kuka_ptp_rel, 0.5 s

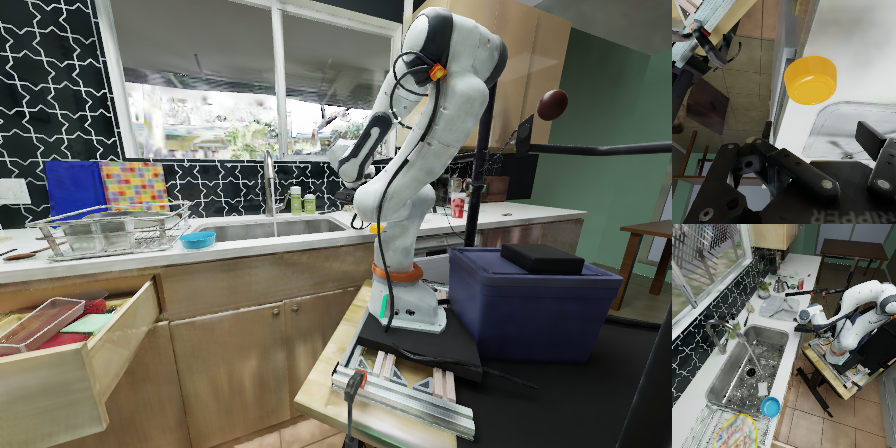R joints -35 -36 -12 -163 -53 119 113, 134 -337 91, -38 -48 -79, 78 -62 0, 88. Camera -93 631 266, 39 -90 -22, -92 -40 0

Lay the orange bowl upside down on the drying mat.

PTP_REL {A1 -1.96, A2 6.13, A3 -2.16, A4 -1.00, A5 -5.35, A6 6.51, A7 4.40}
GRIP(87.8)
